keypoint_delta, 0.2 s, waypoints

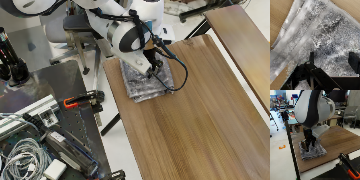R 29 837 592, -1 100 0, -78 -1 63, 65. Camera 862, 0 85 52, 100 0 0

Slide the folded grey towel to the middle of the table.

R494495470505499496499501504
